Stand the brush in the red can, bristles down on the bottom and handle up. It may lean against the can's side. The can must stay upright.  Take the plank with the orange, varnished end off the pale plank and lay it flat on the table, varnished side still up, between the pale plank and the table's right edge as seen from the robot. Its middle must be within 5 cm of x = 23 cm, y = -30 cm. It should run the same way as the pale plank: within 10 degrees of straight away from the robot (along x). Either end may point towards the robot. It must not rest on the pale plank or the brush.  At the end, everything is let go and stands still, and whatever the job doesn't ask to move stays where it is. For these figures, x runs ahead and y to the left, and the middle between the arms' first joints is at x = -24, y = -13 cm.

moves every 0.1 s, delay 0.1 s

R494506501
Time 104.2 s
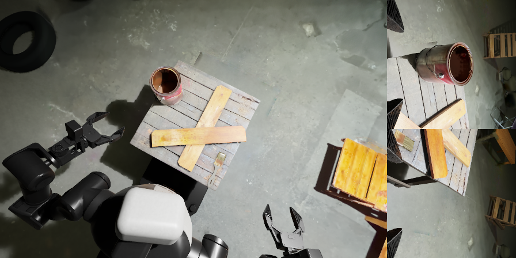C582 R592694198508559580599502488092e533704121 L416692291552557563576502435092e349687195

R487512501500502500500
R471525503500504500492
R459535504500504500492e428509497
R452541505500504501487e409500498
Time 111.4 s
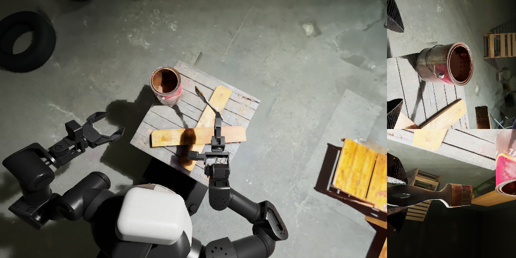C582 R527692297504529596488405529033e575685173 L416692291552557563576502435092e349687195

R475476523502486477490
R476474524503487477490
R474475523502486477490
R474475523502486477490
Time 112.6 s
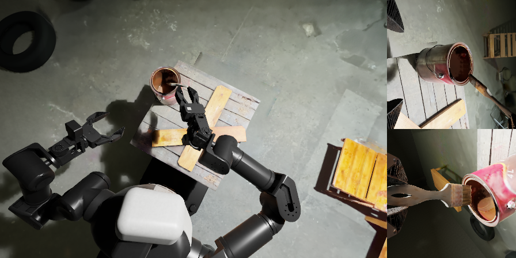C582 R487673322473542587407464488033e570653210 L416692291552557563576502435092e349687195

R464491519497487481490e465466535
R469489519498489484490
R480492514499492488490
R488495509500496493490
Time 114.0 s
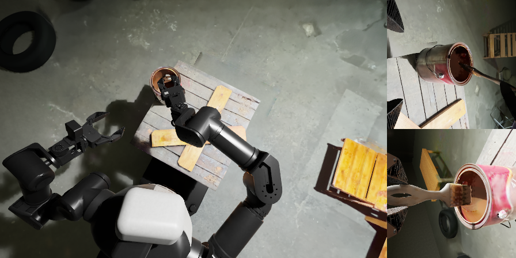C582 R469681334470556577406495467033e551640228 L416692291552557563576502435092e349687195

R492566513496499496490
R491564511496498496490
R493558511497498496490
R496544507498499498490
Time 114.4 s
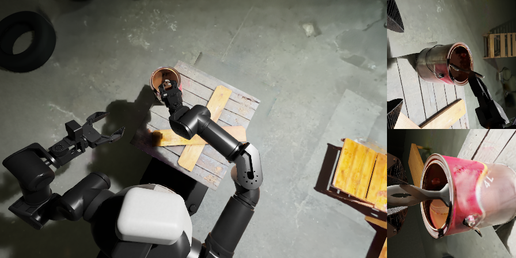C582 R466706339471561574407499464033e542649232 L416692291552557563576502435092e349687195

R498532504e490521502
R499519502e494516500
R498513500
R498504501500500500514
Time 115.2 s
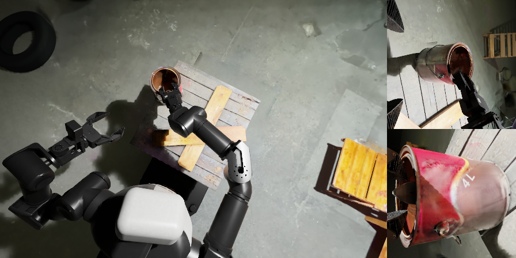C582 R465719341472563573407500464045e538656234 L416692291552557563576502435092e349687195

hold
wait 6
R503490493
R506480485
R508466480
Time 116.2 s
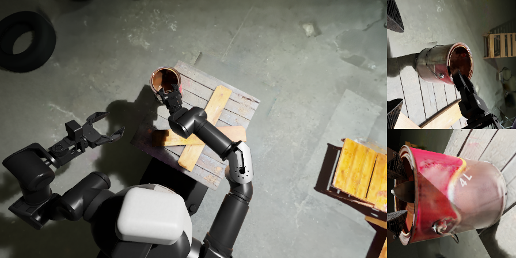C582 R465718339472563572407500464045e540655233 L416692291552557563576502435092e349687195

R509459477
R512459473501502503506
R516462469501505506506
R521484465501511512505
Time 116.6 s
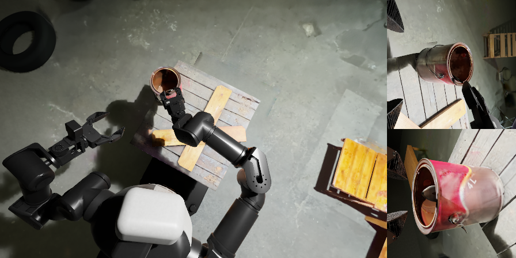C582 R470704328473563573406498467048e552653227 L416692291552557563576502435092e349687195

R525504462501516518500
R527522455498517520500
R526520456499517520500
R526520457499517520500e521551445
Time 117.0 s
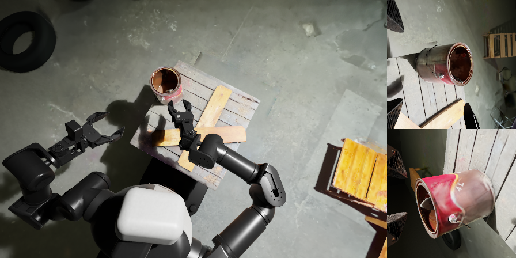C582 R481704314476555580404475489051e566665211 L416692291552557563576502435092e349687195

R527523457499517520500e515549441
R528526457499517521500
R527530457498517520500
R527533457498518520500
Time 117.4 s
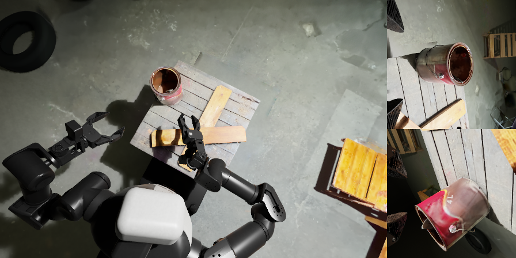C582 R494712298483548586416448512051e572682188 L416692291552557563576502435092e349687195

R526536456499517520500
R525542455498517519500
R526544456497517519500
R525545456498517520500
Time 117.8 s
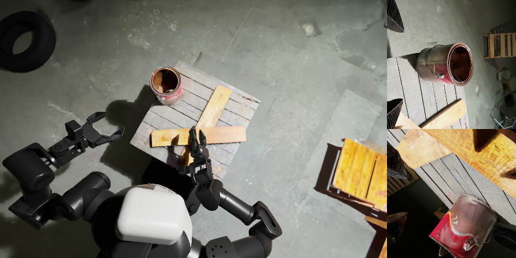C582 R506725282493544590440426531051e572691166 L416692291552557563576502435092e349687195

R527547456498517519500e486509450
R524546459497516518500e486506456
R525542462497516517500
R520532470499512513500
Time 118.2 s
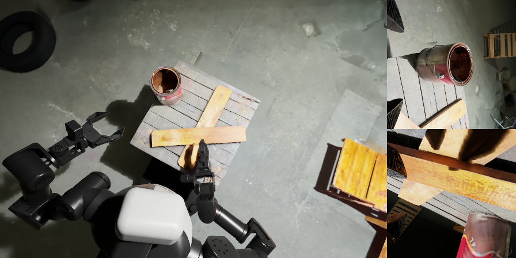C582 R516741266502544590472414543051e567694148 L416692291552557563576502435092e349687195

R516526476499509510500
R512516485499507506500
R508510491499504503500
R504504497
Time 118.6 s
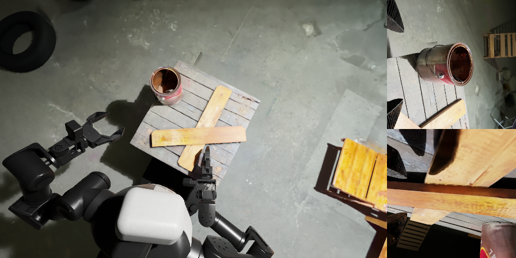C582 R522750257507545589489412546051e565694141 L416692291552557563576502435092e349687195

R503501500
R503499501
R502499501
R502499501
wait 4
R501504507500503500500
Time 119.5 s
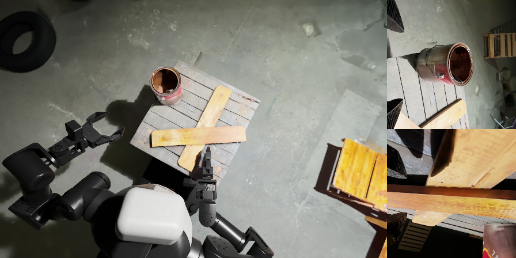C582 R523751257508546589490412546051e565694141 L416692291552557563576502435092e349687195

R501507513500505500500
R499509519501506500500
R501510522501506500500
R501508520500506500500
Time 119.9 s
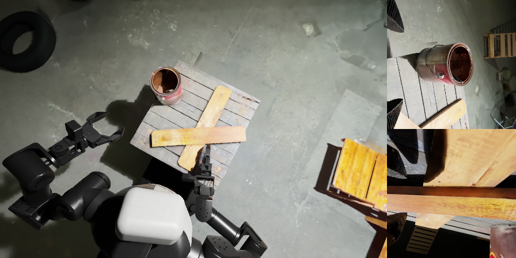C582 R523754262514546588493412547051e560700145 L416692291552557563576502435092e349687195

R503504517500505500500
R502502515501504500500
R504501514501504500500
R503500511
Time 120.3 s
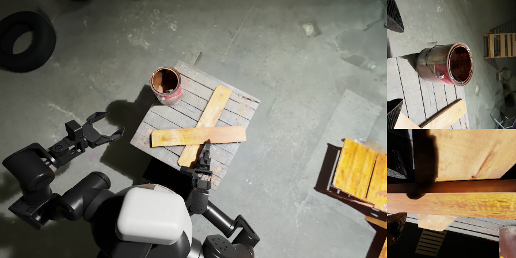C582 R524757268520546587496412547051e555706150 L416692291552557563576502435092e349687195

R503499508500502500500
R501500505500501500460
R499499503500500500460
R500498502501500500460
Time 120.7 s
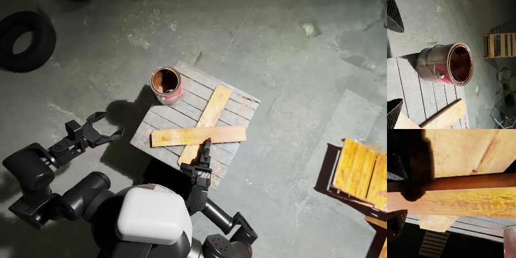C582 R525757271521546586498412548035e554707152 L416692291552557563576502435092e349687195

R499497502501500500474
R499499501500500500475
R499499501500500500475
R499499501500500500475
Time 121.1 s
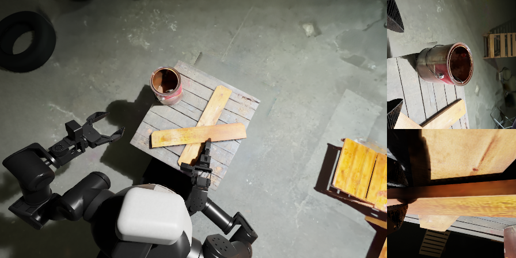C582 R525757271522546586497412547025e554707152 L416692291552557563576502435092e349687195

R499496501
R499493502
R499485503
R500479505
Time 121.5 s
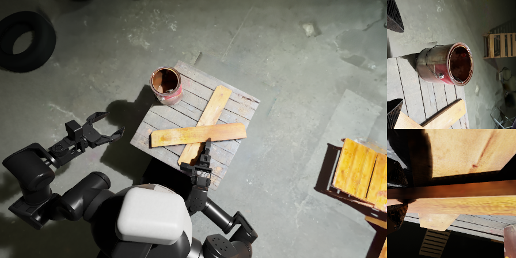C582 R525755271522546586498412548024e554707153 L416692291552557563576502435092e349687195

R500472505501500500477
R501470504501500500480e503498500
R501473502501500500482e502498498
R503476502502500500483
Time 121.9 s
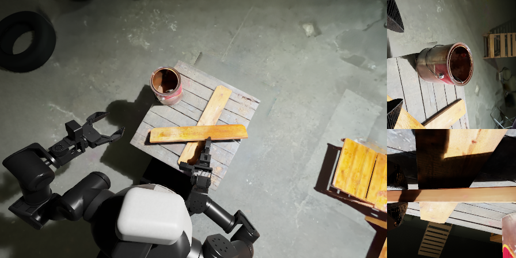C582 R524747272521547585498413549018e556706154 L416692291552557563576502435092e349687195

R502484502502500500483
R502490503
R502493503
R502492503
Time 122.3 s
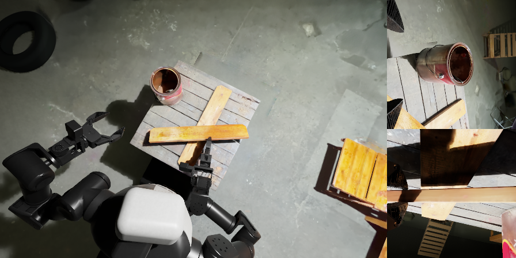C582 R524743272521548585498413549018e556706153 L416692291552557563576502435092e349687195

R502493503
R502493503
R502494503
R501496502
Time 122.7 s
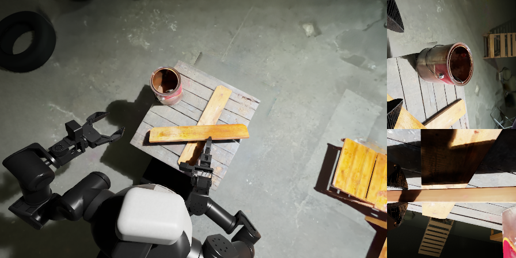C582 R525742272521547586498413548018e556706153 L416692291552557563576502435092e349687195

R500498501
hold
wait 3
R503500501500498500490
R505500502500496500490
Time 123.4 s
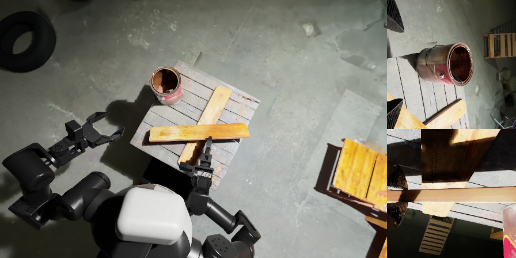C582 R525742273520546586498412548018e557705153 L416692291552557563576502435092e349687195

R513500503500492499490
R518499505500489499490
R526498507500486499490
R529496509501484499490
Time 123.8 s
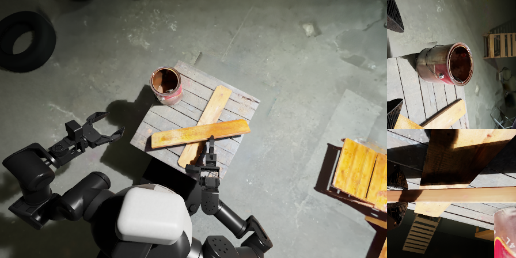C582 R528743274507547588491412547018e566695150 L416692291552557563576502435092e349687195

R533495509501484499490
R534497509500484498490
R534498509500484498490
R535498510501485499490
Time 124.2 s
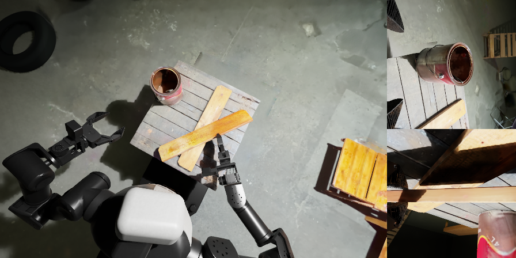C582 R536742277483546587479412543018e578679147 L416692291552557563576502435092e349687195

R536498511500485499490
R536499511500485499490
R536497512501485499490
R534497512500485500490
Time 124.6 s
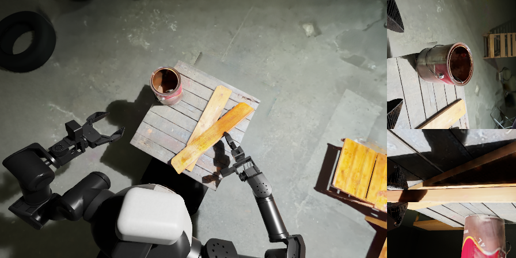C582 R547743280461546580468412536018e581673153 L416692291552557563576502435092e349687195

R534497513500485500490
R535496514501486500490
R533497514500486500490
R531496514500486501490
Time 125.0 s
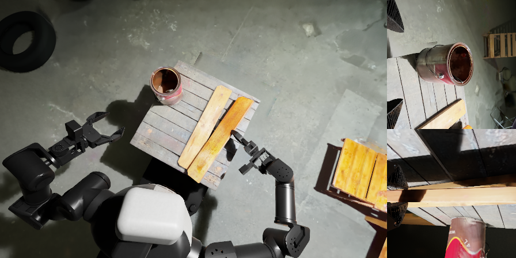C582 R557743282442547567460412526018e580675171 L416692291552557563576502435092e349687195

R522505512501492501490
R513514510500498500490
R504523501
R501523499
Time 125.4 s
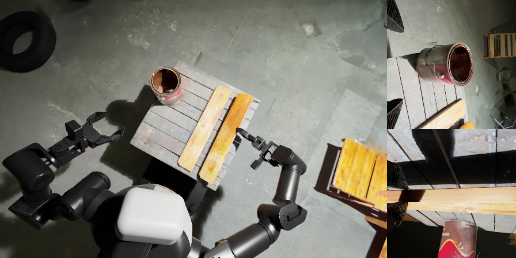C582 R564747285434546559457412521018e576674192 L416692291552557563576502435092e349687195

R502515500
R501511499
R501507499499501499514
R501506499497501496514
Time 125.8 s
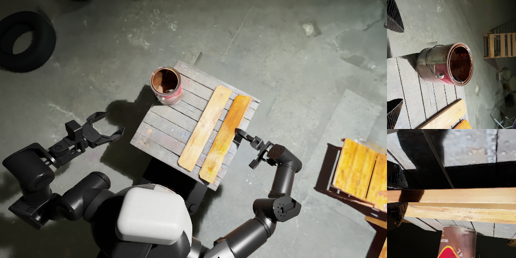C582 R564753286434547559457412521018e573676196 L416692291552557563576502435092e349687195

R500507499496501495526
R499505500497501495520
R500508499497501495512
R502511497497501496505
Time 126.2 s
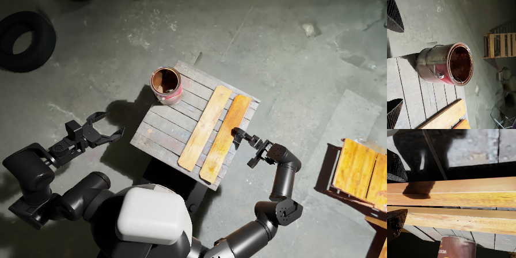C582 R563755286439554557450417525043e574675193 L416692291552557563576502435092e349687195

R502508497498501498500
R501504498
R501502498
R501502498
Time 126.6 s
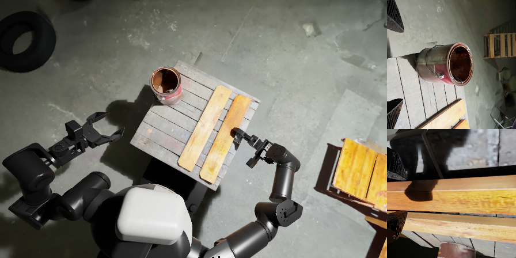C582 R564757286441557557447419526046e575676193 L416692291552557563576502435092e349687195

R501502498
R501501498
R502501498
R501501499
hold
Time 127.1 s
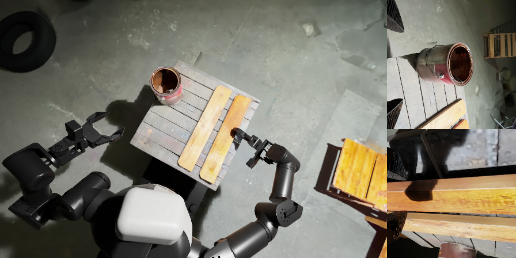C582 R564757286441557557447419526046e575676192 L416692291552557563576502435092e349687195

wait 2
R506500494
R511500489
R516501484
R518501484
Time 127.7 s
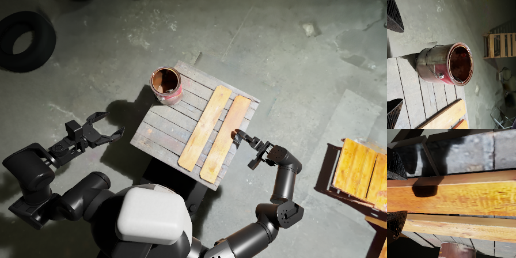C582 R566757283440556557448419526046e576675191 L416692291552557563576502435092e349687195

R521495480499500499508
R523487478499500499508
R526479478500500499518
R524476478500500499514
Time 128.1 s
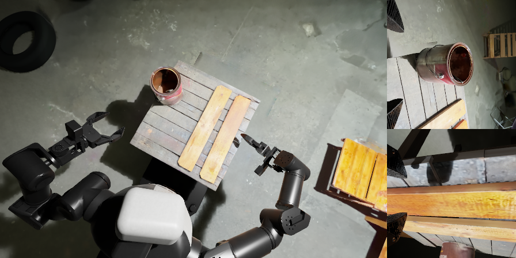C582 R574753276440556557448419527053e579672186 L416692291552557563576502435092e349687195

R518481484500500499514
R512488489500500499508
R505496495
R503500497
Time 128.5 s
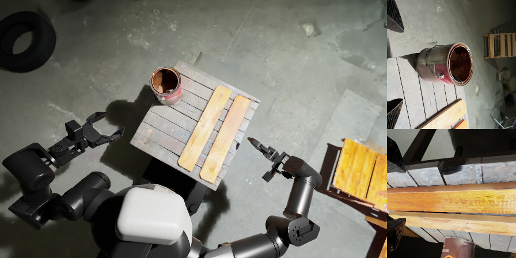C582 R581746270441556557448419526068e582668182 L416692291552557563576502435092e349687195

R501501499
hold
R501502499
R501502499
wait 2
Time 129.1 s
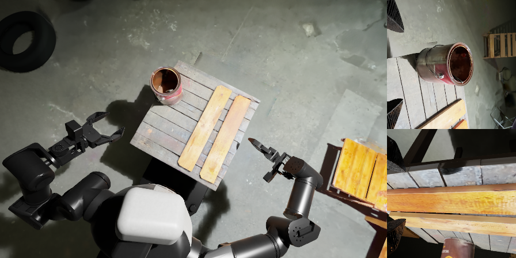C582 R581746269441557557448419527069e582668181 L416692291552557563576502435092e349687195

hold
hold
hold
hold
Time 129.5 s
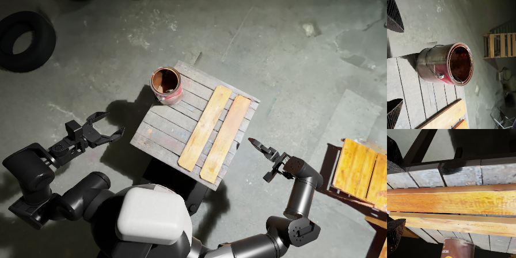C582 R581746269441557557448419527069e582668181 L416692291552557563576502435092e349687195

hold
hold
hold
hold
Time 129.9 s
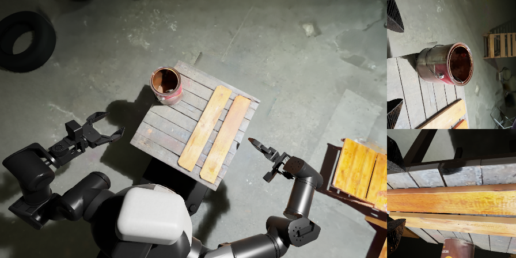C582 R581746269441557557448419527069e582668181 L416692291552557563576502435092e349687195

hold
hold
hold
hold
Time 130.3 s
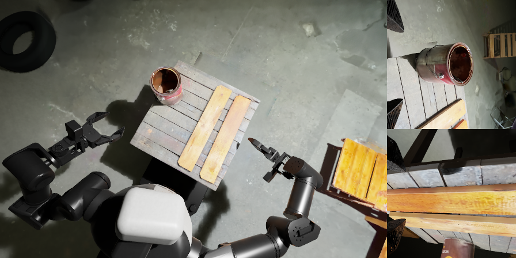C582 R581746269441557557448419527069e582668181 L416692291552557563576502435092e349687195

done
